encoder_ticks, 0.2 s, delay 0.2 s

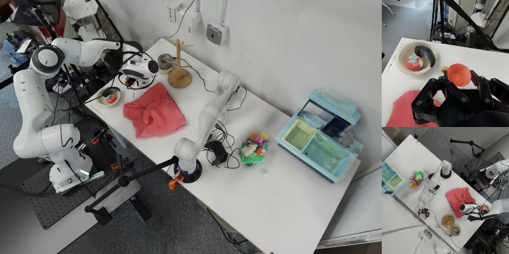R joints 68 56 -64 -111 91 92 33, 528 282 112, -20 62 -76, 94 35 4, 58. Camera 194 -710 1355, 29 35 -89, 77 -64 0
2822,2685,1325,784,3086,3095,2427,58

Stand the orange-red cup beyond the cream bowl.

2799,2709,1410,818,3173,3116,2482,19
